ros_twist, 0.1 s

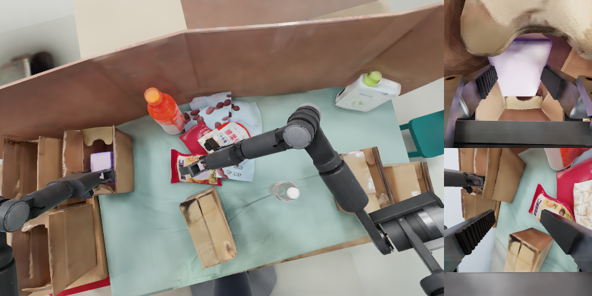R 574 -17 214, 4 71 -70, 25 -68 -68, 73. L 645 273 132, 26 -4 -96, 19 98 1, 59. Camera 526 -94 868, 11 -4 -99, -27 -96 0

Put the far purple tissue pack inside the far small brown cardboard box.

right_twist: {linear: {x: 0.000, y: 0.000, z: 0.000}, angular: {x: 0.00, y: 0.00, z: 0.00}}
right_gripper: {position: 0.074}
left_twist: {linear: {x: -0.056, y: -0.002, z: -0.019}, angular: {x: 0.00, y: 0.00, z: 0.00}}
left_gripper: {position: 0.053}
